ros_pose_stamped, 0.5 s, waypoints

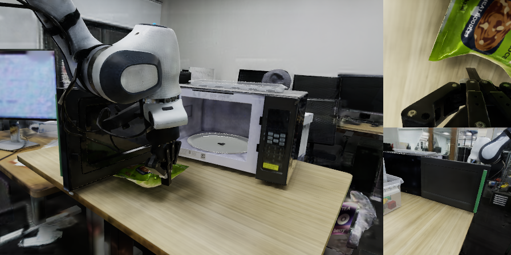R 526 -227 47, 19 5 -98, 96 22 20, 0. Camera 105 -600 311, 79 57 -23, 60 -80 5
pose: {position: {x: 0.5261, y: -0.2266, z: 0.0474}, orientation: {x: 0.619, y: 0.779, z: 0.078, w: 0.060}}
gripper: {position: 0.0001}

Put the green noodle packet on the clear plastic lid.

pose: {position: {x: 0.5262, y: -0.2252, z: 0.0482}, orientation: {x: 0.630, y: 0.770, z: 0.082, w: 0.063}}
gripper: {position: 0.0004}
